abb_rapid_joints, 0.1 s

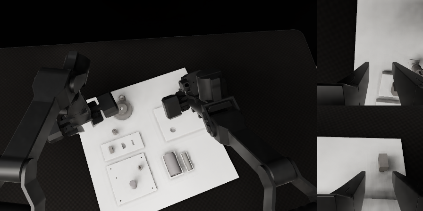R joints 16 121 77 3 -5 -3, 531 -88 58, 71 28 -65, 36 -93 -1, 29. L joints -8 125 108 -73 0 -33, 416 191 74, -1 -1 -100, 43 -90 0, 25. Camera 152 4 779, 42 -1 -91, -3 -100 0
T_ROB_R: MoveAbsJ [15.7,120.6,76.8,3.2,-4.6,-3.3], vmax, fine, tool0;
T_ROB_R: g_MoveTo 28.6;
T_ROB_L: MoveAbsJ [-7.7,124.8,107.9,-73.5,0.5,-33.0], vmax, fine, tool0;
T_ROB_L: g_MoveTo 25.1;

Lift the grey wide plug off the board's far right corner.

T_ROB_R: MoveAbsJ [14.6,124.6,77.9,11.9,-6.0,-3.9], vmax, fine, tool0;
T_ROB_L: g_MoveTo 26.2;
